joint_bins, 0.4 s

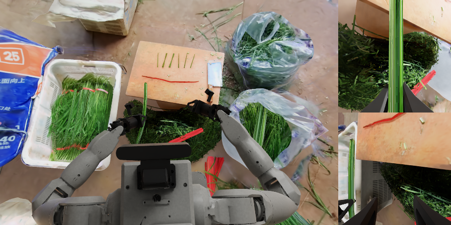R joints 1 -46 23 109 -107 -34 -26, 509 -175 118, 49 59 -64, -7 -70 -71, 44. L joints 1 43 -35 -112 92 31 -30, 466 91 71, 46 -53 -72, -8 -83 56, 17. Camera 40 -33 1367, 33 -1 -94, -5 -100 0

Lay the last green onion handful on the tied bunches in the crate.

126 125 132 127 126 131 130 126 128 146 135 128 128 135 127 33
